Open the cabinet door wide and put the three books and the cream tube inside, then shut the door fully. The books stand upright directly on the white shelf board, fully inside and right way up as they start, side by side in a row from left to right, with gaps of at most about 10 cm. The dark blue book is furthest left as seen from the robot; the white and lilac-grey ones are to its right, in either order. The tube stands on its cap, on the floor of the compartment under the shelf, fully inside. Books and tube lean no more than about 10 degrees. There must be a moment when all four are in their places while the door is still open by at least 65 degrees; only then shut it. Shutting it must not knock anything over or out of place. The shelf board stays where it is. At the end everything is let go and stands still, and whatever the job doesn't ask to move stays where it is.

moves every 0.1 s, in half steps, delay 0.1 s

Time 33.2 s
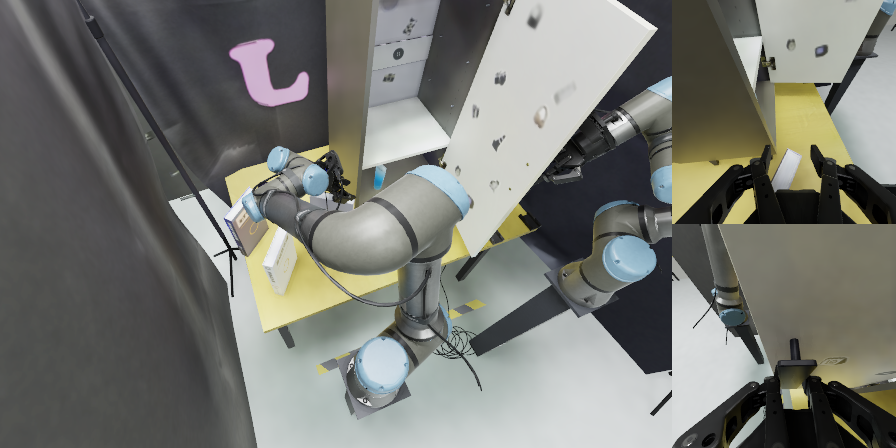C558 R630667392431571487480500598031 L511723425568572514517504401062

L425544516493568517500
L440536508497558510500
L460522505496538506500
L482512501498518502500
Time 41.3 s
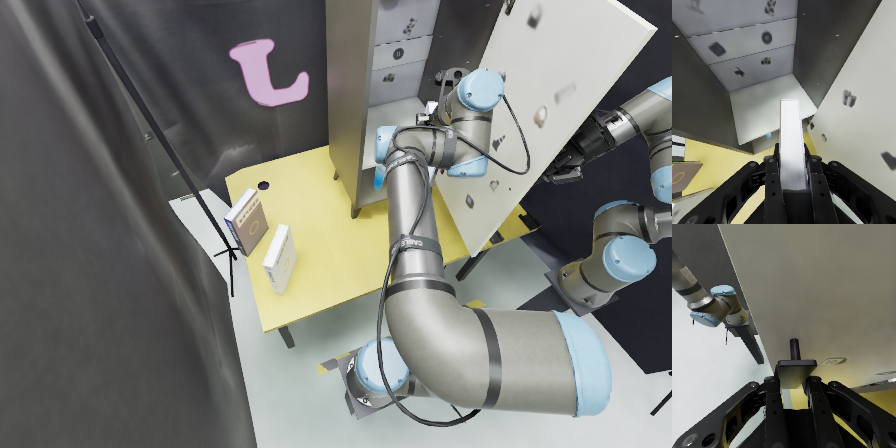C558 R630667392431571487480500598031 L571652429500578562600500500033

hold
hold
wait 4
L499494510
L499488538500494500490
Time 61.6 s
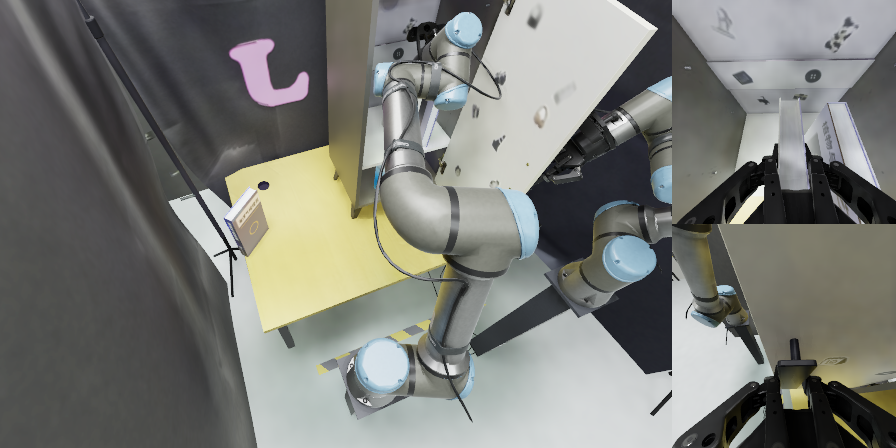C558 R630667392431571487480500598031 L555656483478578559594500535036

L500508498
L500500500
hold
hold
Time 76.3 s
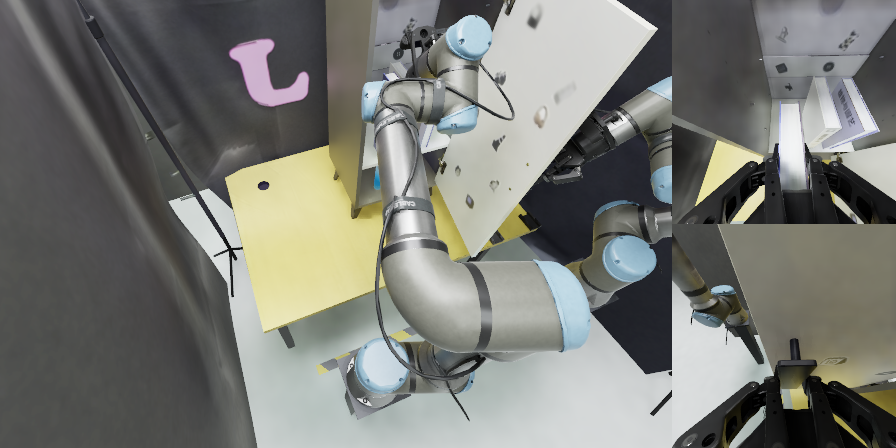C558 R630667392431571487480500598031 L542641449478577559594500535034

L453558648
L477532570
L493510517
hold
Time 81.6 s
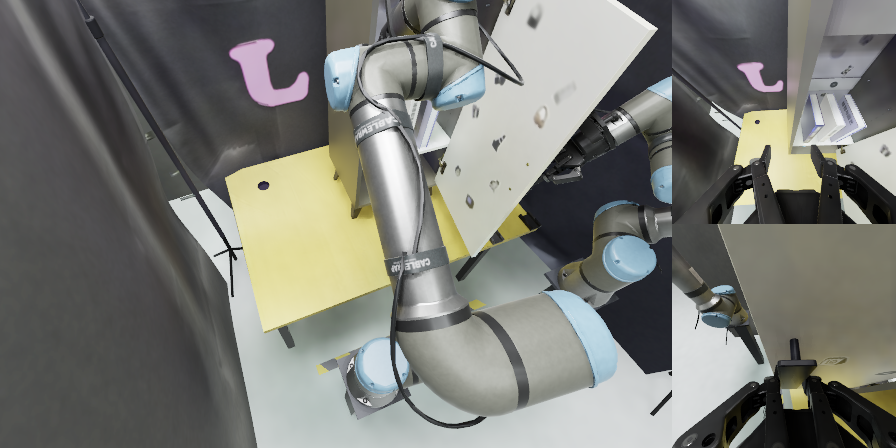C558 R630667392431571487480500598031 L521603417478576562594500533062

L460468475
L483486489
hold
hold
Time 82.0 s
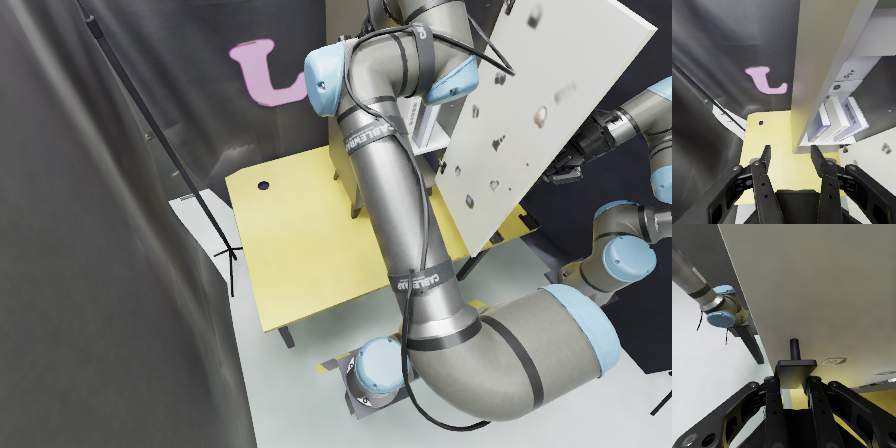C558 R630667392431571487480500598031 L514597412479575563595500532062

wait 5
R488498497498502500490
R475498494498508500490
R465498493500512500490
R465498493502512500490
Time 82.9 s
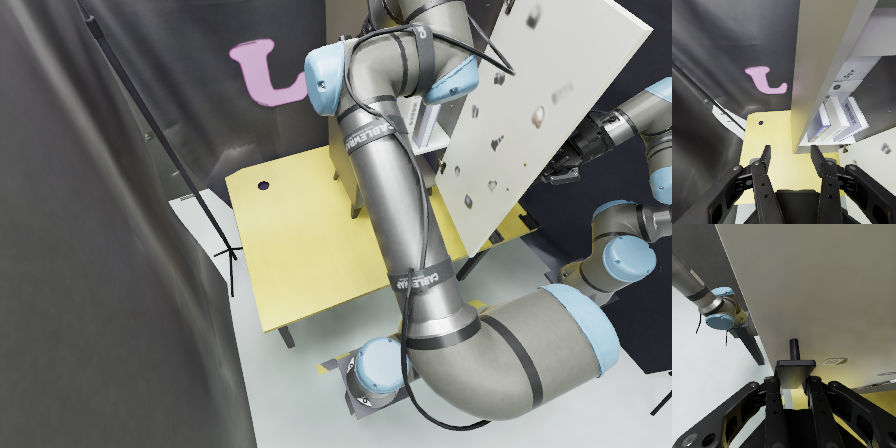C558 R626667391431571489484501599032 L514597412479575563595500532062

R467498492500512502490
R467498492500512502490
R465498495500512502490
R467498494500510500490
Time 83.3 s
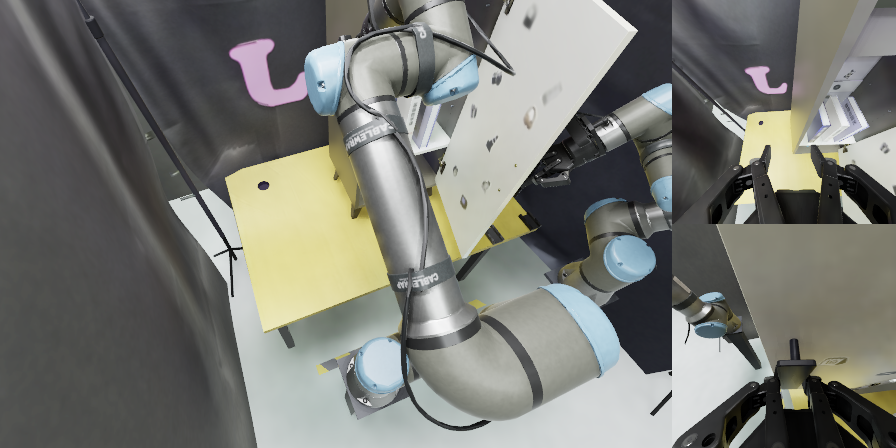C558 R621666390430571493491500600031 L514597412479575563595500532062

R466498497500510500490
R466498497500512500490
R464498497500512500490
R466498497500512500490
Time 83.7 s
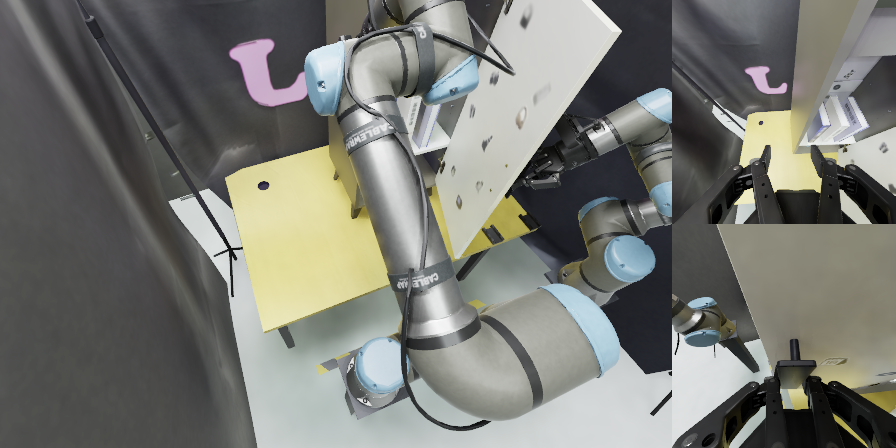C558 R615666389430571499499500600031 L514597412479575563595500532062

R466498499500512500490
R466498499500512500490
R466498501500512502490
R466498501500512502490
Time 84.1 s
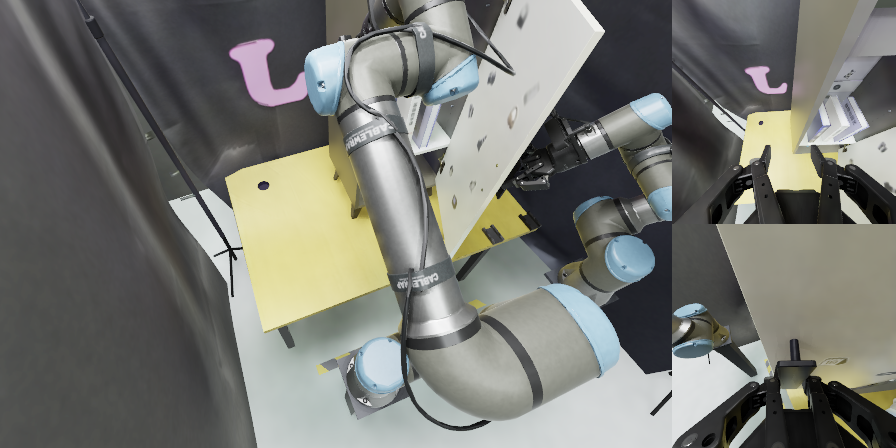C558 R610666389430571503505500600031 L514597412479575563595500532062

R466498501500512502490
R466500501500512500490
R466500503500512500490
R466500503500512500490
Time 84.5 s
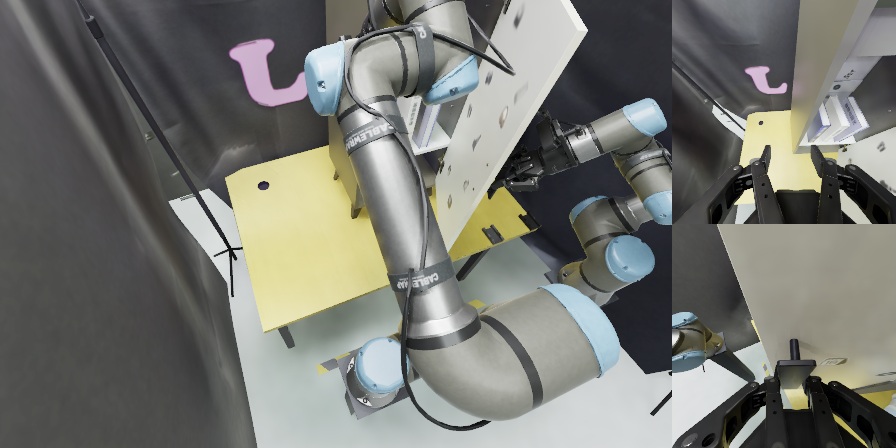C558 R603666389430571509513500599031 L514597412479575563595500532062

R466500503500512500490
R466500505502512500490
R466500505500512500490
R466500505500512500490
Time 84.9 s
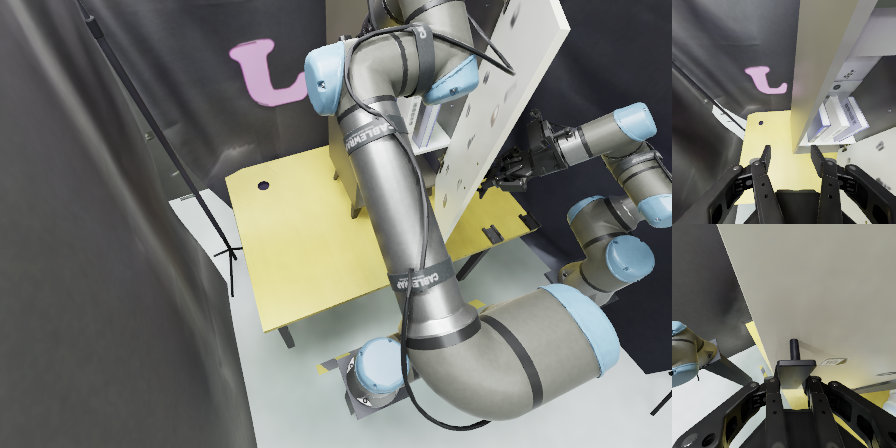C558 R598666389431571514520500598031 L514597412479575563595500532062

R466500505500512500490
R466500507502512500490
R466500507500512500490
R467500509500512500490
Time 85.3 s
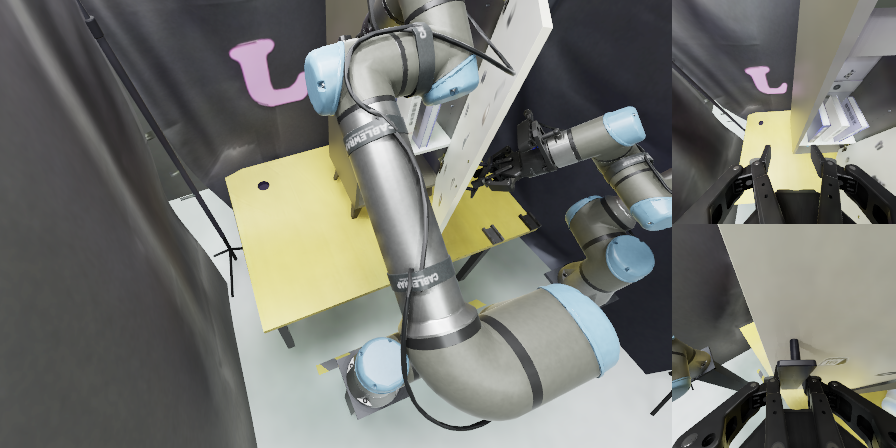C558 R592666390432571519527500596031 L514597412479575563595500532062

R467500509500512500490
R467500509500512500490
R467500509500512500490
R467500511500512500490
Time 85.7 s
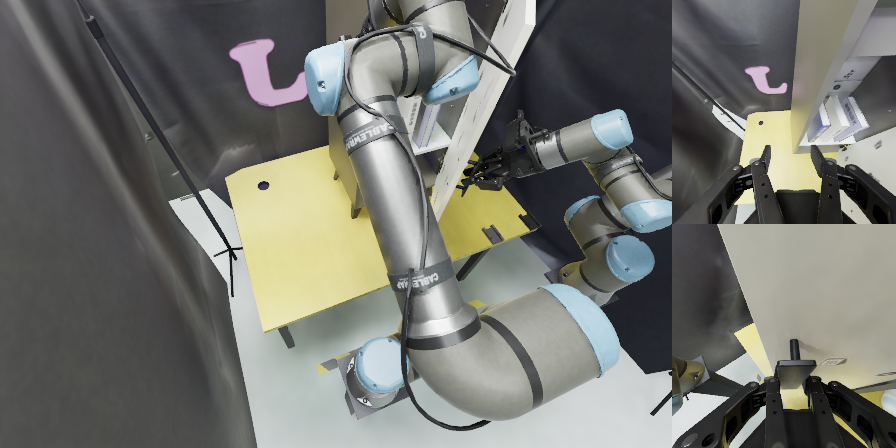C558 R585666392434571524535500594031 L514597412479575563595500532062

R467500511502512500490
R469500510502512500490
R469500512500512500490
R469500512500512500490
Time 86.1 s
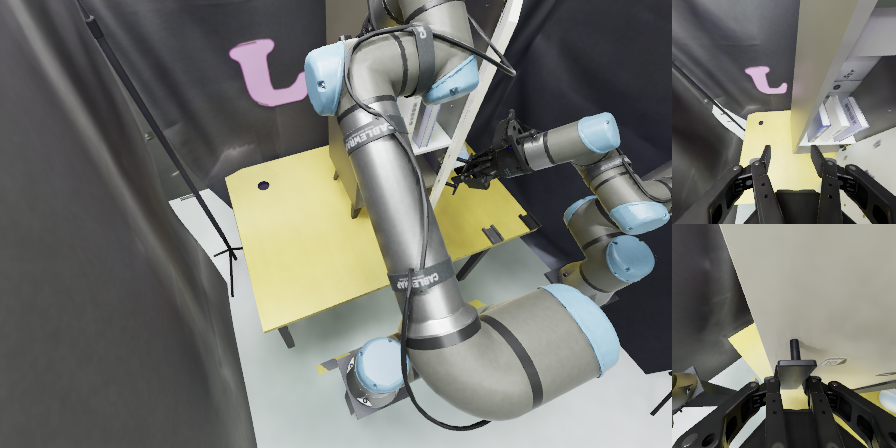C558 R580666394436571529541500591031 L514597412479575563595500532062

R467500513500512500490
R469500514500512500490
R469500514500512500490
R469500514500512500490
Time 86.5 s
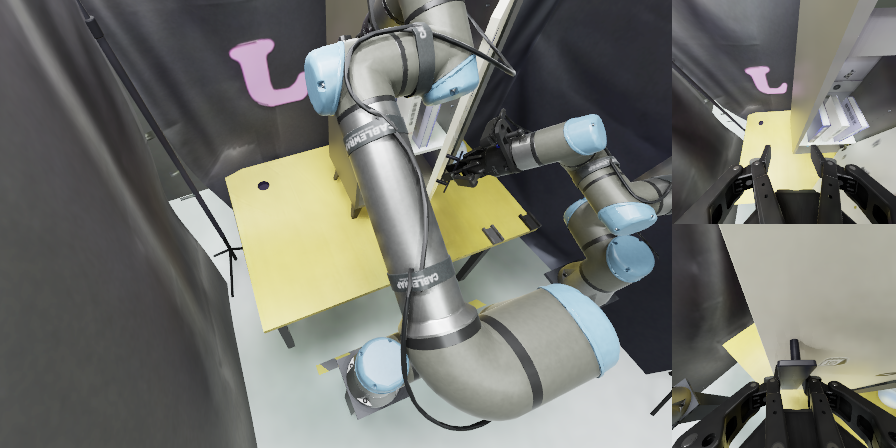C558 R575666396438571533547500588031 L514597412479575563595500532062

R469500514500512500490
R469500514500512500490
R471500516500512500490
R471500516500512500490
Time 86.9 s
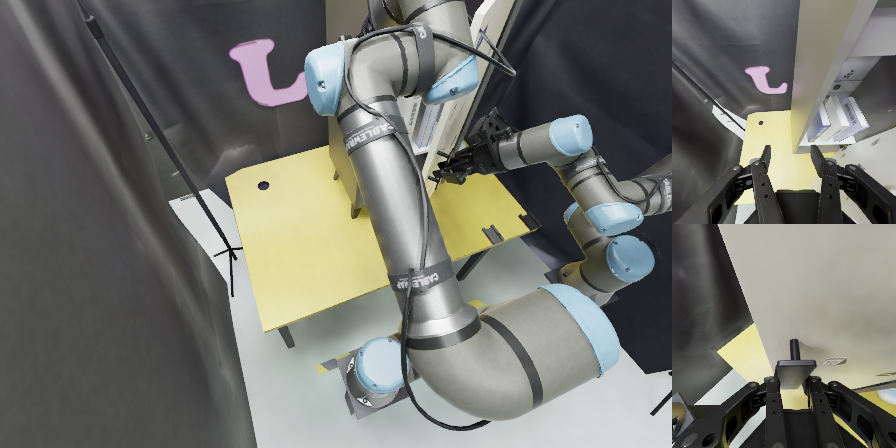C558 R569666399441571538554500584031 L514597412479575563595500532062

R471500518500512500490
R471500518500512500490
R471500518500512500490
R471500518500512500490
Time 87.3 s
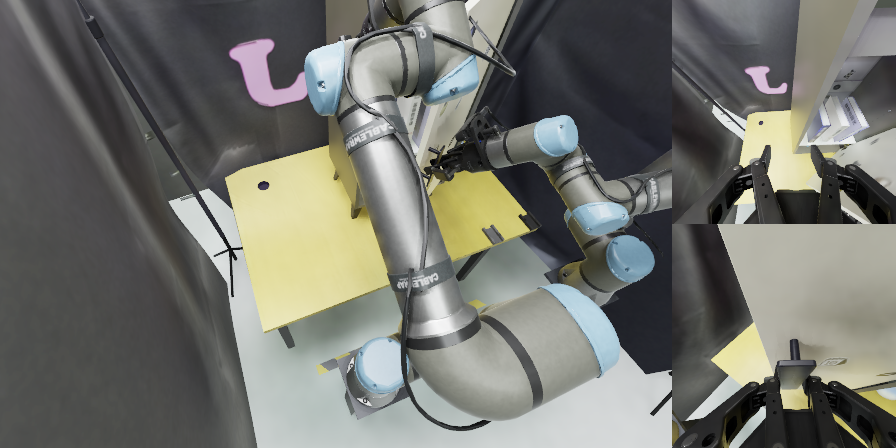C558 R564666402444571542560500580031 L514597412479575563595500532062

R471500520500512500490
R473500520502512500490
R473500520502512500490
R473500520502512500490
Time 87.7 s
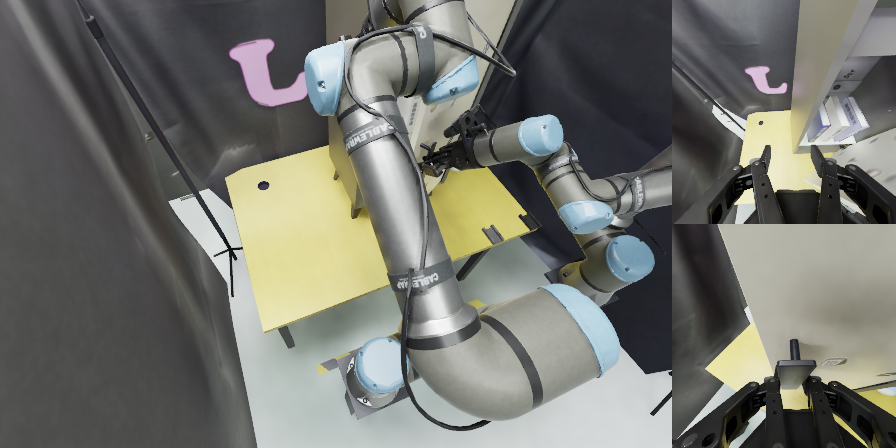C558 R560666405447571546565500576031 L514597412479575563595500532062

R472500522500512500490
R474500522500512500490
R474500522500512500490
R476500522500512500490
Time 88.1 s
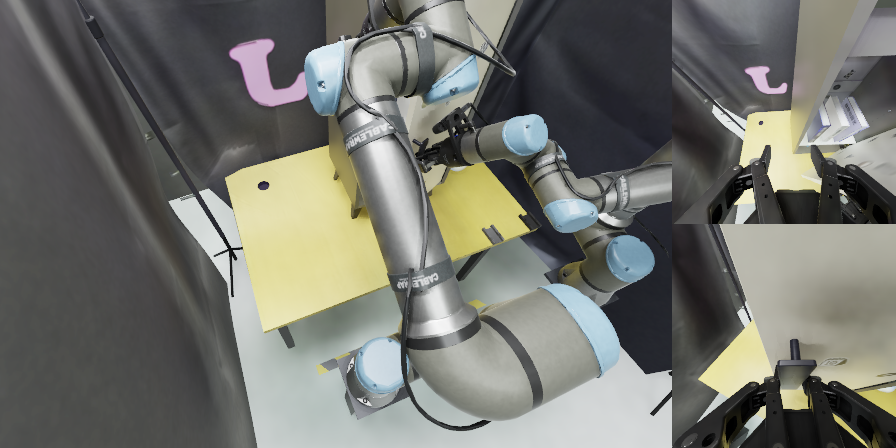C558 R555666409450571550571500571031 L514597412479575563595500532062

R476500524500512500490
R476500524500512500490
R476500524500512500490
R476500524500512500490
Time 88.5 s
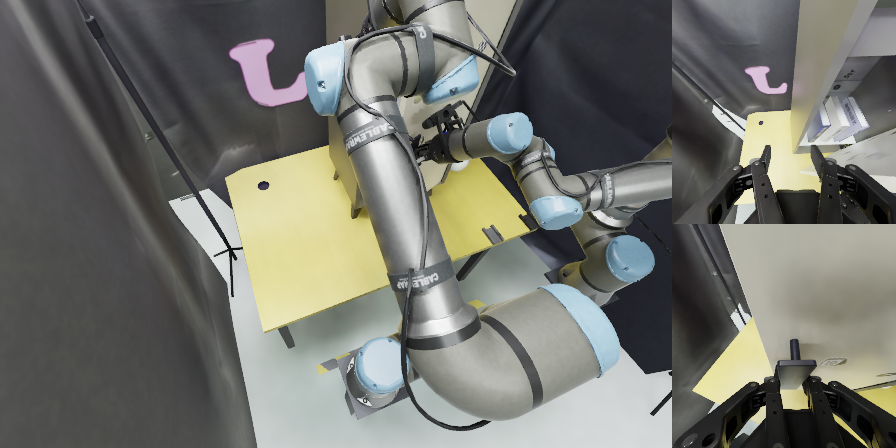C558 R550666413455571554576500565031 L514597412479575563595500532062

R476500524500512500490
R478500526500512500490
R478500526500512500490
R478500526500512500490
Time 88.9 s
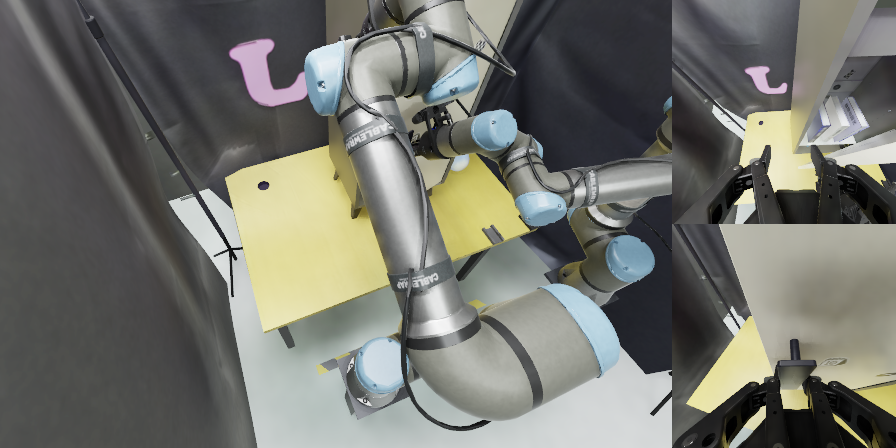C558 R547666417458571557580500560031 L514597412479575563595500532062

R478500526500512500490
R478500526500512500490
R480500528500512500490
R480500528502512500490
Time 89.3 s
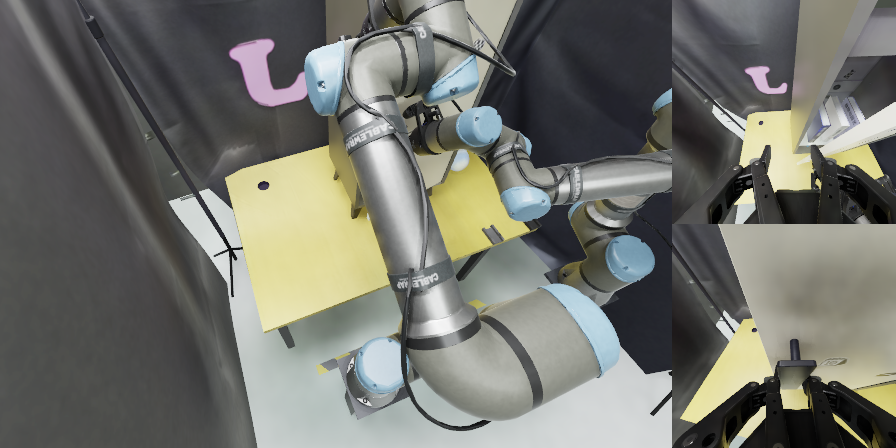C558 R543666422463571559585500553031 L514597412479575563595500532062

R480500528502512500490
R480500528502512500490
R482500525500510500490
R484500521500510500490
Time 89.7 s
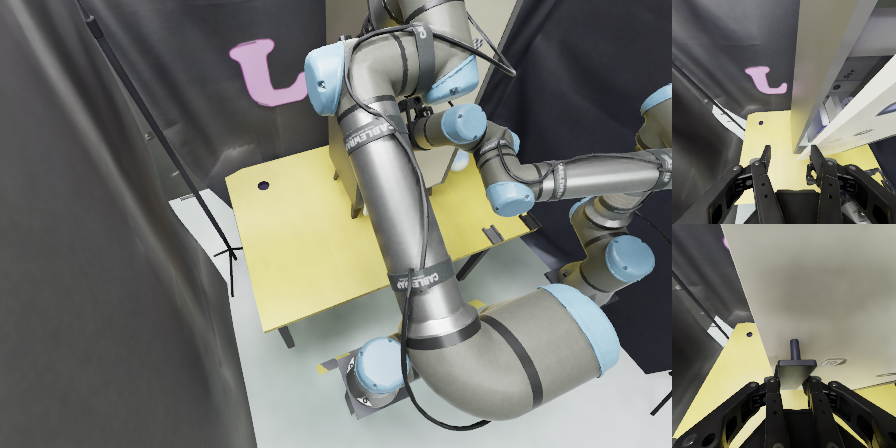C558 R539666427467571562588499547031 L514597412479575563595500532062

R487500519500508500490
R489500517500508500490
R489500515500506500490
R489500515500506500490
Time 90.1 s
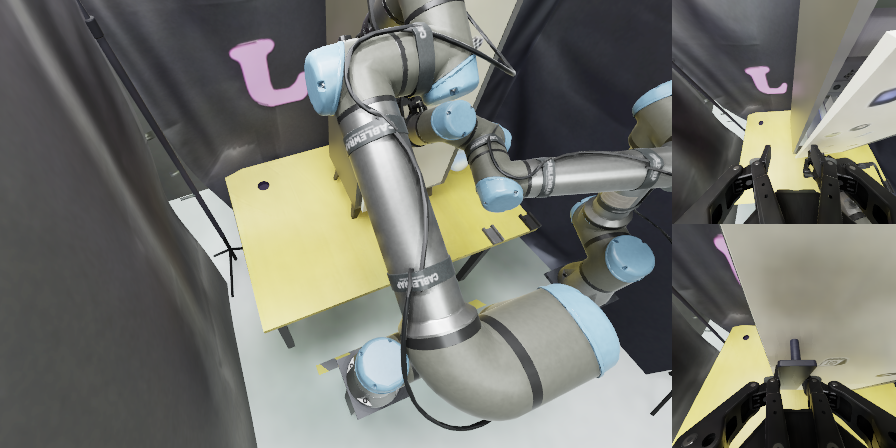C558 R537666431471571564591499542031 L514597412479575563595500532062

R491500515500506500490
R491500513
R493500513500506502490
R493500511
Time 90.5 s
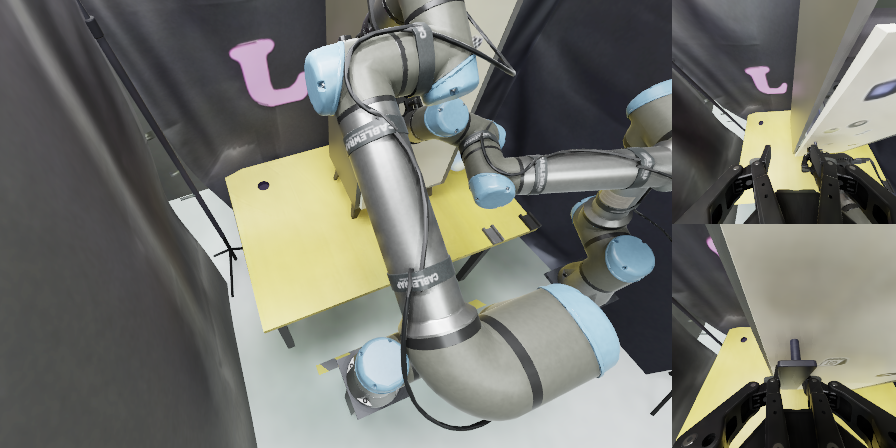C558 R536666433473571565592499540031 L514597412479575563595500532062

R495500508
R495500508500504500490
R495500508
R495500508
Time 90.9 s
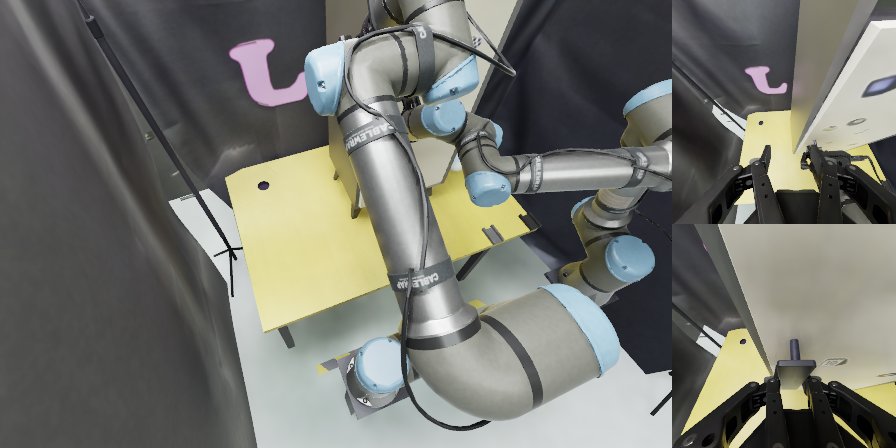C558 R535666435474571565593500537031 L514597412479575563595500532062

R494500506502502500490
R496500506
R496500504
R496500504500502500490
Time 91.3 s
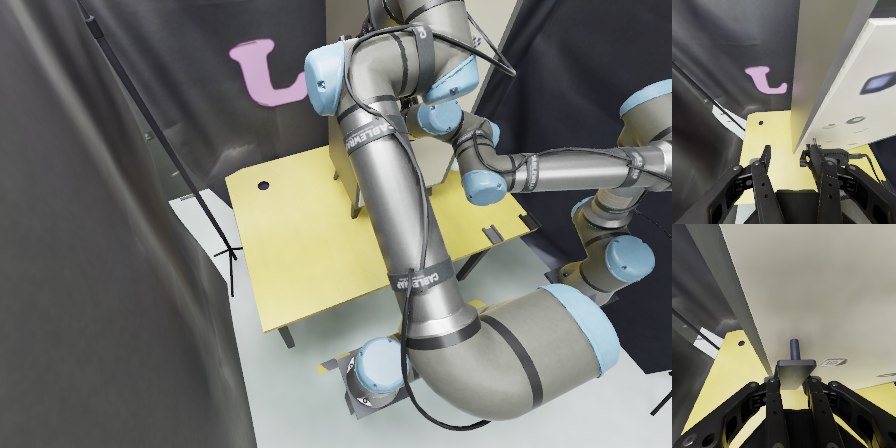C558 R535666436475571566593500536031 L514597412479575563595500532062

R496500504
R496500504
R496500504500502500490
R494500506
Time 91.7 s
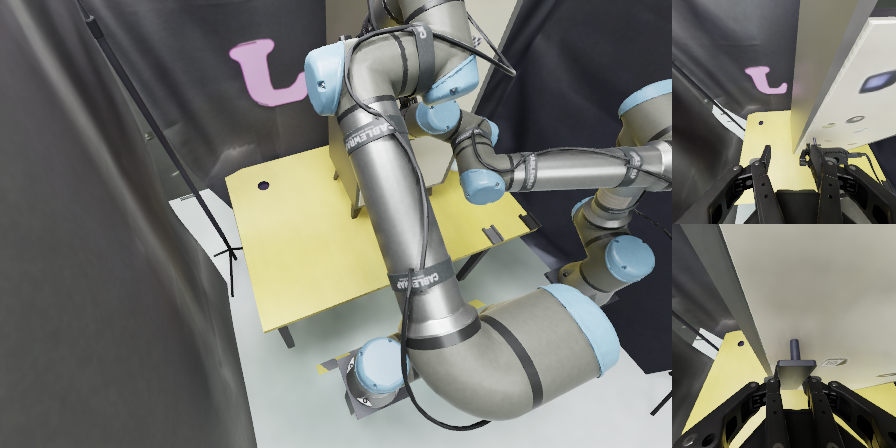C558 R534666437475571566594500535031 L514597412479575563595500532062

R494500506500504500490
R496500504
R496500504
R496500504
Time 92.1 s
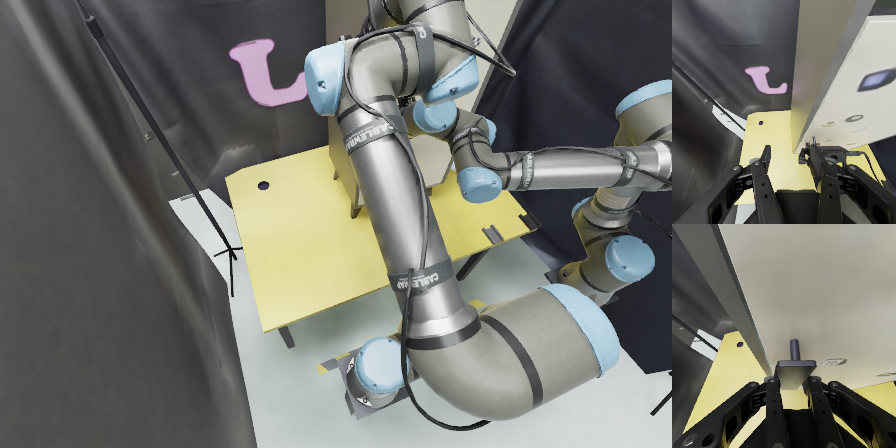C558 R534666437476571566594500534031 L514597412479575563595500532062

R496500504
R498500504
hold
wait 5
R500500504502502500529
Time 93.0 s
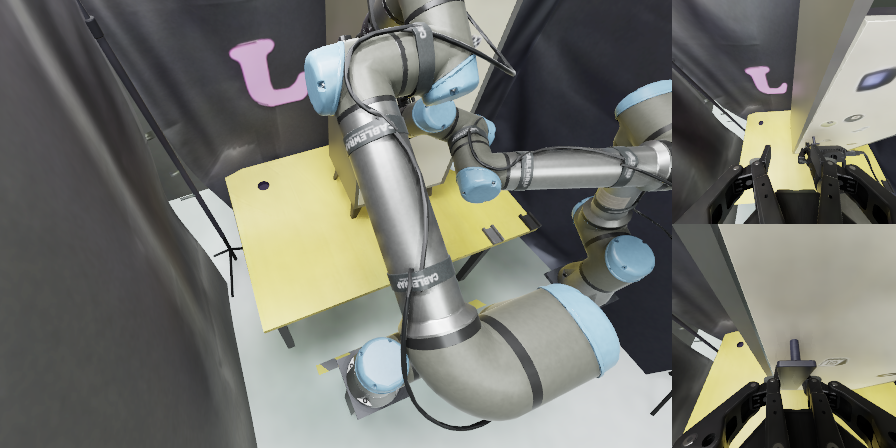C558 R533666437476571566594500534031 L514597412479575563595500532062

R500500504502502500529
R500500504502502500529
R500502502500500500523
R505490484500500500511
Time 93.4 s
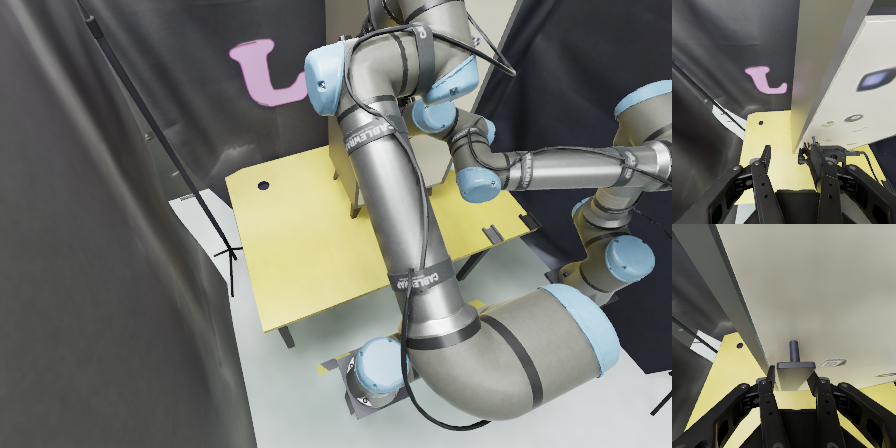C558 R533666438477571567594500533054 L514597412479575563595500532062

R512476467
R523454436
R530442422
R528444424
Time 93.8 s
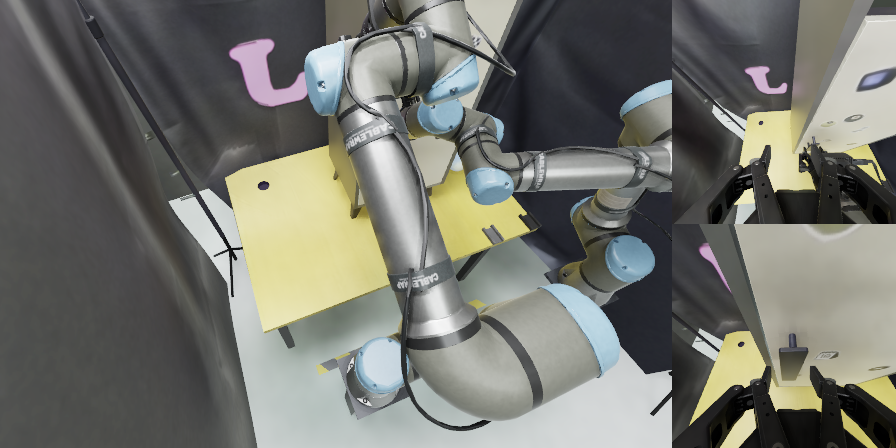C558 R536661431477571567594500533060 L514597412479575563595500532062

R522454440
R512474469
R505486486
hold
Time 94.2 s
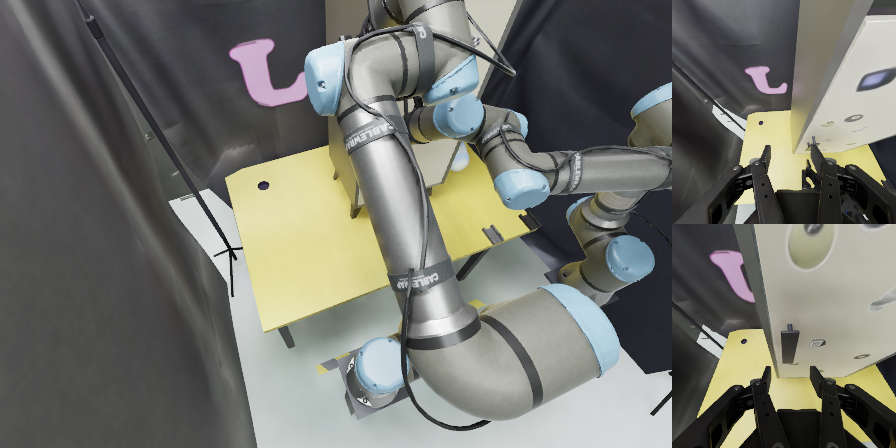C558 R539654421477571567594500533060 L514597412479575563595500532062

hold
hold
hold
hold
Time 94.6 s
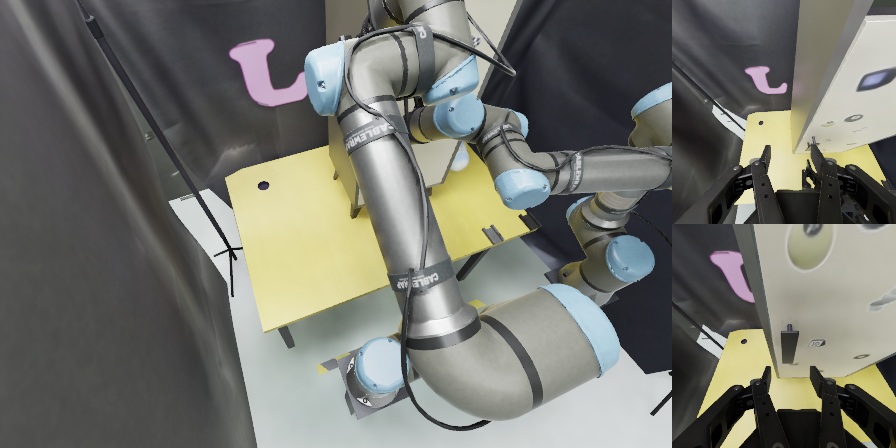C558 R539654421477571567594500533060 L514597412479575563595500532062

hold
hold
hold
hold
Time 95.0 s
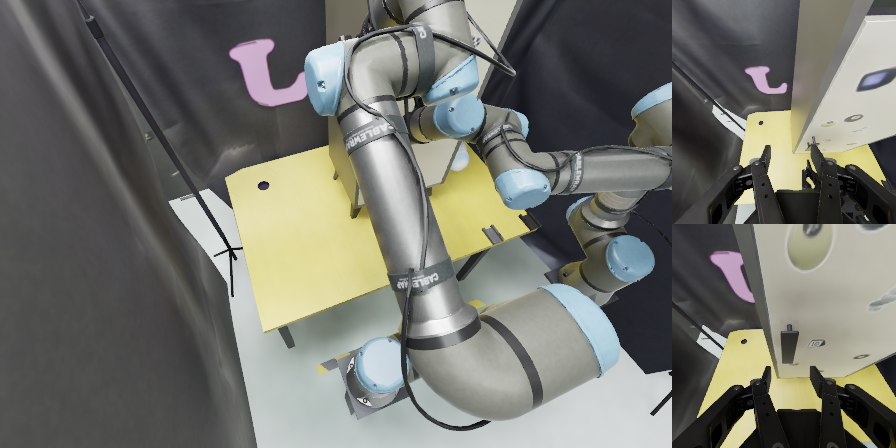C558 R539654421477571567594500533060 L514597412479575563595500532062

hold
hold
hold
hold
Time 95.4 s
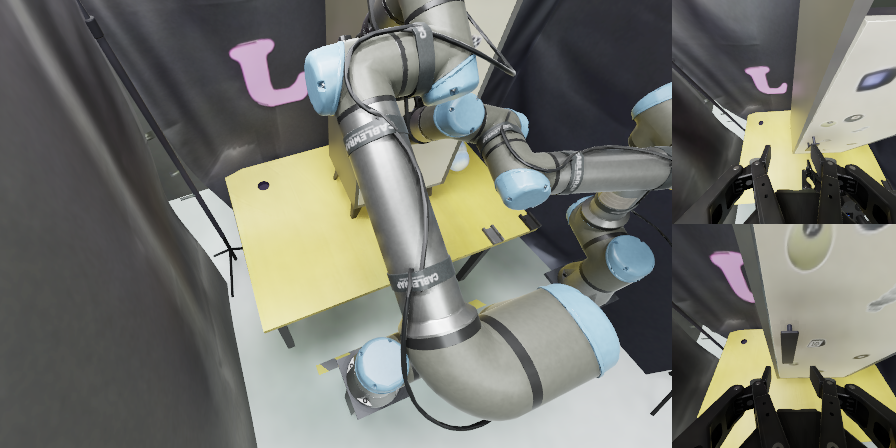C558 R539654421477571567594500533060 L514597412479575563595500532062

done
